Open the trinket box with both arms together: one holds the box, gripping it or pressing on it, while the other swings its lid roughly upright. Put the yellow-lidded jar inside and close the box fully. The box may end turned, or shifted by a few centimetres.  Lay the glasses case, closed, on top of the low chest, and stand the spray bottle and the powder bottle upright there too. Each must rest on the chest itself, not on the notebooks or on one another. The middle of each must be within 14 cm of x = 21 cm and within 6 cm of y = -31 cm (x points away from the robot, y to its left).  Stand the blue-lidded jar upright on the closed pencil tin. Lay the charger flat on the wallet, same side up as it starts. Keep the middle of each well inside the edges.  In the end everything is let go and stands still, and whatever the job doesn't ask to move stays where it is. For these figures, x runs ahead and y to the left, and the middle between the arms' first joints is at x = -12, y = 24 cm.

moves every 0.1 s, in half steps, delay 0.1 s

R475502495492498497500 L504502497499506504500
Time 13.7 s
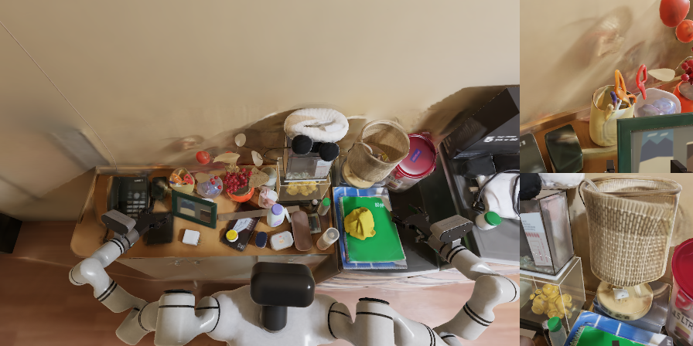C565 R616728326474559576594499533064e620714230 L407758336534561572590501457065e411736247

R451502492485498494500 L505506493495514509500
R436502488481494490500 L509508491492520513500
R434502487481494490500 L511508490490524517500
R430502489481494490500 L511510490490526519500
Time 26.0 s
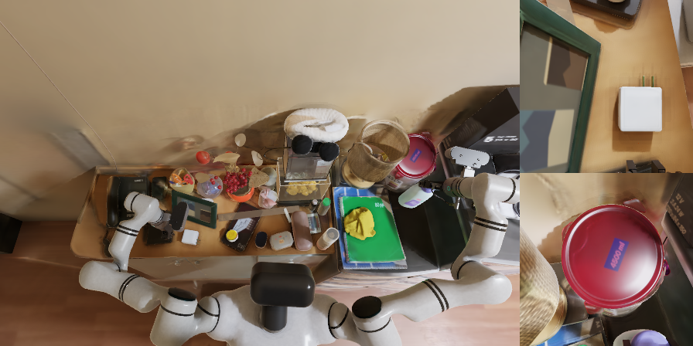C565 R642725346509591540598500478041e623675270 L415783323503600499482500402019e395708274

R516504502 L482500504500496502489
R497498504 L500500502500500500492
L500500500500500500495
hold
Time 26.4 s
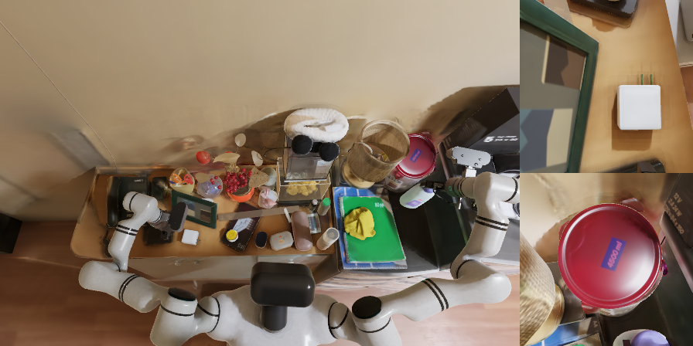C565 R644725346509592539597500478041e623675270 L414783323503600499482500402000e395708274

hold
R511512511 L500500500500500500540
R524524517502504500490 L500500500500500500540
R527538519 L520504495500498500540
R522546515502504502490 L539506491500498500537
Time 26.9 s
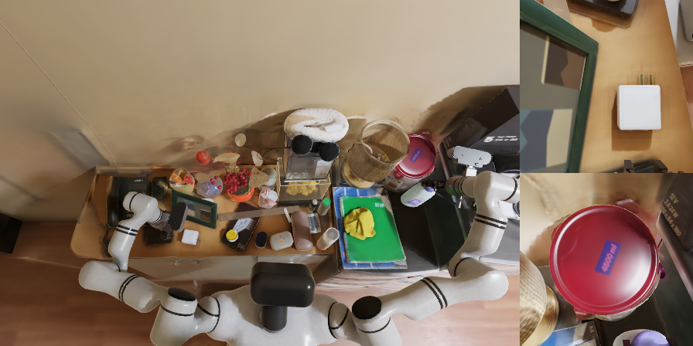C565 R647728348510591540597500477041e623677271 L414783323503600499483500402034e395708274

R513556508 L555510487500500500524
R508558503 L557510486500500500513
R502538500 L535506491
R502532498 L526514495
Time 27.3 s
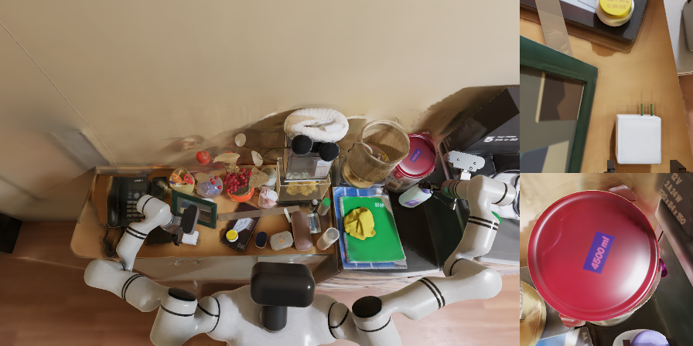C565 R649738350510591540597501475041e623682271 L424784320504600499484500401064e397711275

R500534500 L526520495
R500540498 L532520496502500500500
R500522500 L516520500
R500506500 L506522501
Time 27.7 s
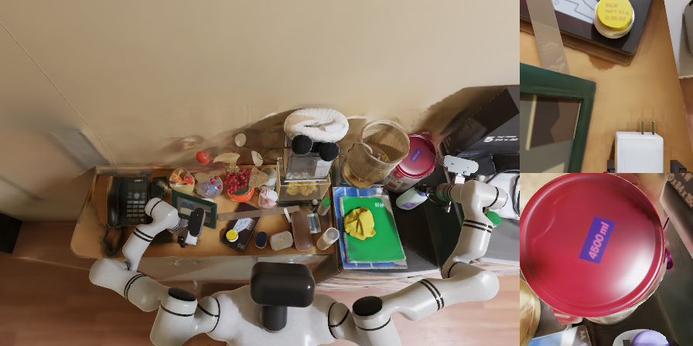C565 R649745350510591540597501475041e624686270 L428788319503600500484500401064e399714275

L500520500
L502516500
L500514500
L500512500
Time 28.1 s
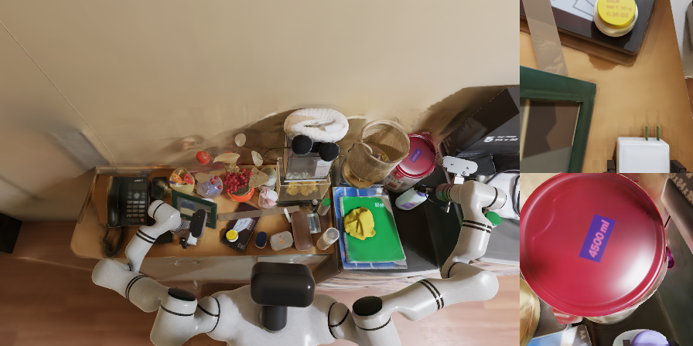C565 R649745350509591540597501475041e624686270 L429792319503600500484500401064e399716275

L500512500
L502512500
L500510500
L500506502
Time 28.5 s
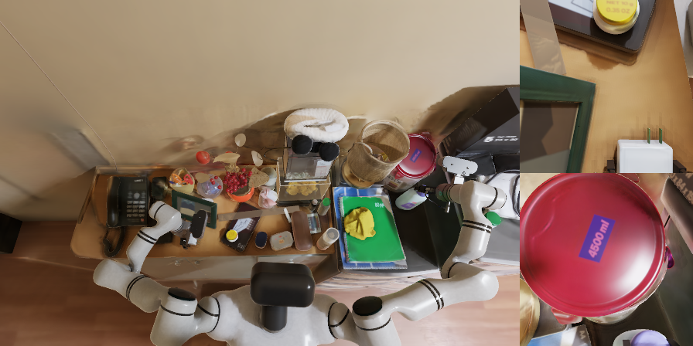C565 R649745350510591540597501475041e624686270 L429794319503600500484500401064e400717274

hold
hold
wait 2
L500500500500500500492
L500500500500500500492
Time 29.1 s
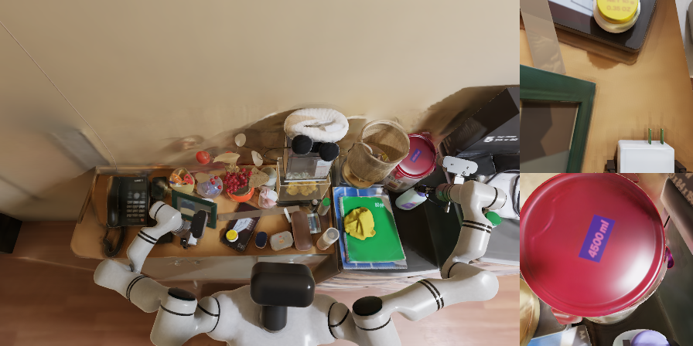C565 R649745350510591540597501475041e624686270 L429794319503600500484500401063e400718274

L500500500500500500484
L500500500500500500484
L500500500500500500484
L500500500500500500484
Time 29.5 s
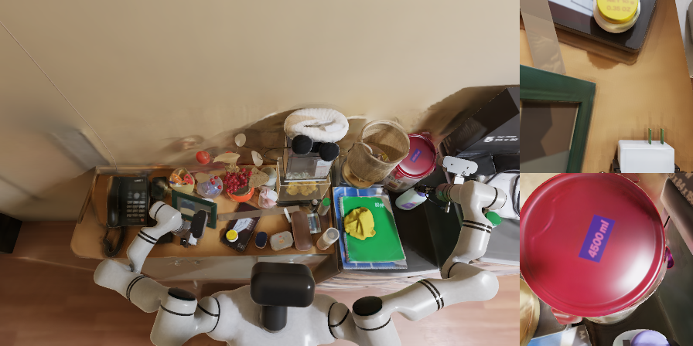C565 R649745350510591540597501475041e624686270 L429794319503600500484500401052e400718274

L500500500500500500492
L500500500500500500492
L500472500500500500492
L500446500
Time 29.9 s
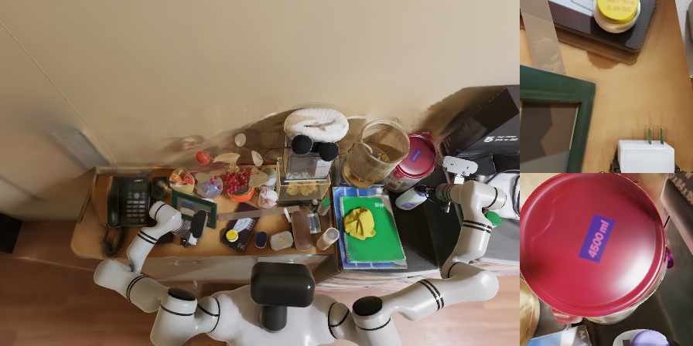C565 R649745350510591540597501475041e624686270 L429794319503600499484500401052e400717274

L483438508
L467448510
L447470513
L436488517
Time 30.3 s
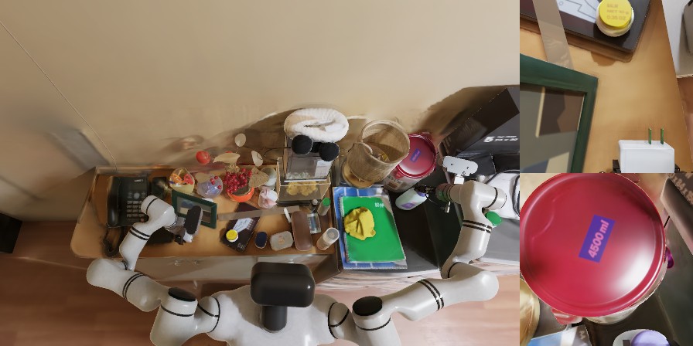C565 R649745350510591540597501475041e624686270 L425784320503600500484500401052e397712276

L429498515
L432498517
L434498517
L434496519
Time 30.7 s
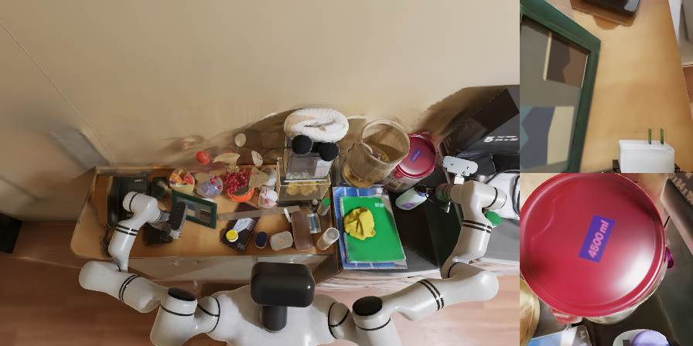C565 R649745350510591540597501475041e624686270 L412783324503600499483500401052e395708274

L461496511
L467498512
L465502513
L461502513
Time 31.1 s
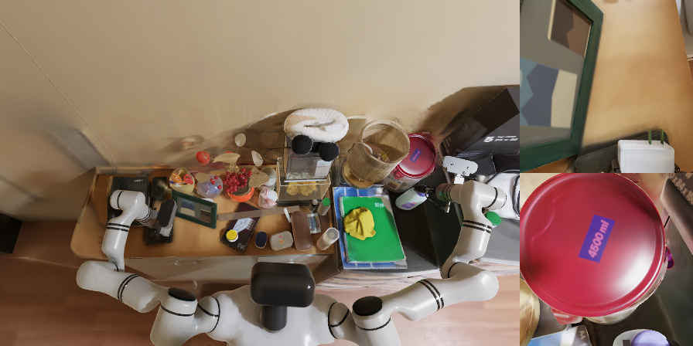C565 R649745350510591540597501475041e624686270 L402783326503600499484500401052e395706274

L479500509
L489508506
L494516503
L496518501
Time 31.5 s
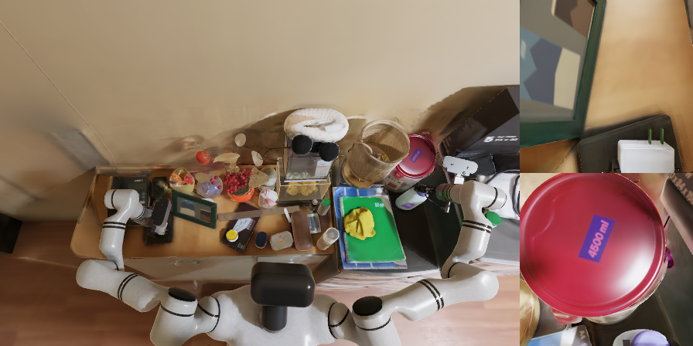C565 R649745350510591540597501475041e624686270 L398785327503600500484500401052e395706275

L498516500
L496514501
L498512500
L498510500
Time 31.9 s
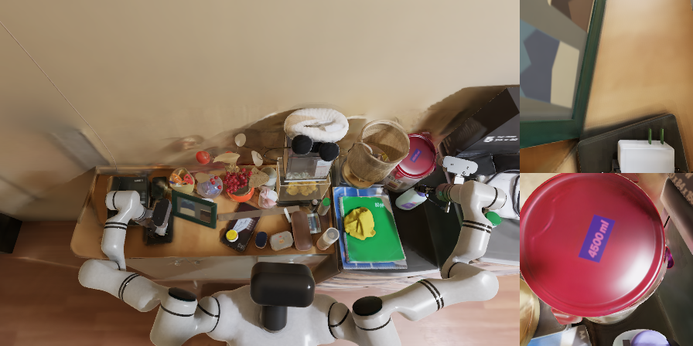C565 R649745350510591540597501475042e624686270 L398788327503600500484500401052e395707275

L498512500
L498510500
L498504498
hold
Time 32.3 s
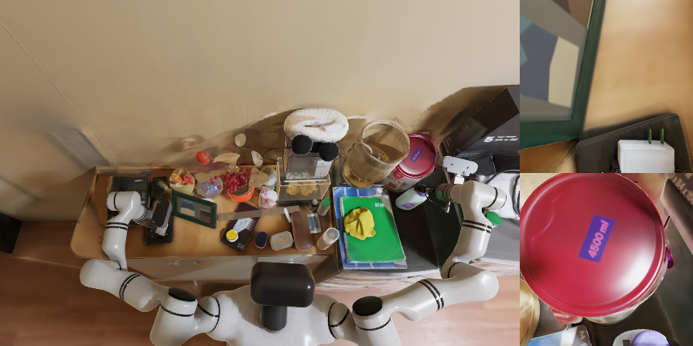C565 R649745350510591540597501475042e624686270 L397790328503600500484500401052e396708275

hold
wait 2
R500498500500500500523 L500498500500500500514
R500498498500500500523 L500496500500500500513
R499478490498500500518 L500470502500500500511
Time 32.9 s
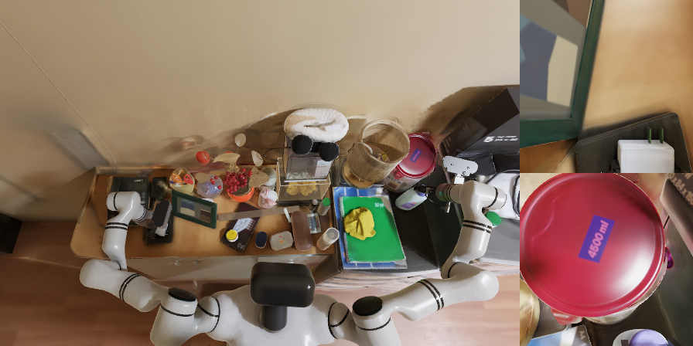C565 R649745350510591540597501475052e624686270 L397790327503600500484500401058e395707275

R495462480498500500505 L500446502
R487446476500498500500 L512432496500492500500
R482446468500494500500 L527432488500482500500
R473460463498490498500 L545454478500474500500
